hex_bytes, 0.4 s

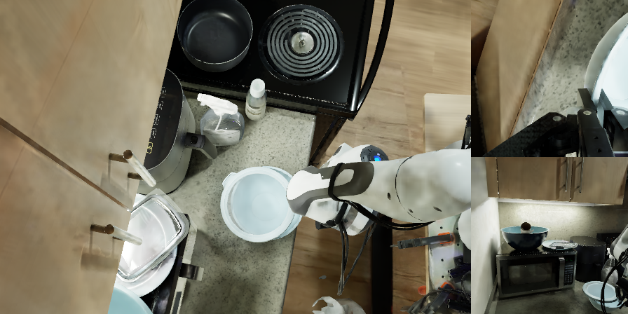R 156 1434 220, -34 94 -7, -92 -34 -18, 7. Camera 1508, 0 98 22, 100 1 0

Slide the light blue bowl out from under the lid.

8048038027FA8047F9BFE
